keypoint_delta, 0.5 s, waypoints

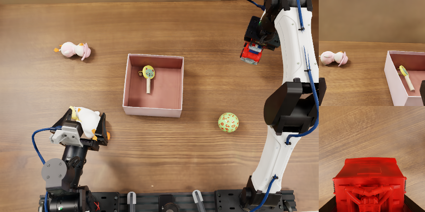R 311 745 456, 8 98 17, 92 0 -39, 48. L -203 714 204, 16 7 98, 99 -7 -15, 95. Camera 896, 0 95 31, 100 0 0

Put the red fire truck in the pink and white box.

R295458435518496514514483551
